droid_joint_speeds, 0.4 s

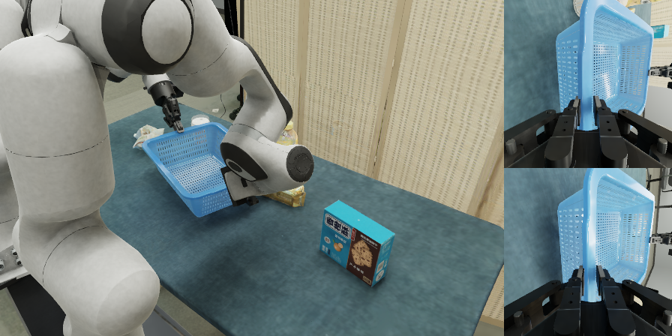R joints 5 5 2 -145 85 132 84, 458 -60 140, 18 77 -62, 14 60 79, 15. L joints 14 31 9 -104 -45 95 11, 537 289 141, -18 -77 -62, -13 -60 79, 15. Camera -112 -692 754, 59 59 -55, 70 -71 0

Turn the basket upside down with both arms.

[0.00, -0.01, 0.00, 0.00, 0.00, 0.00, 0.01, 1.00, 0.00, 0.00, 0.00, 0.01, 0.00, -0.01, 0.00, 1.00]
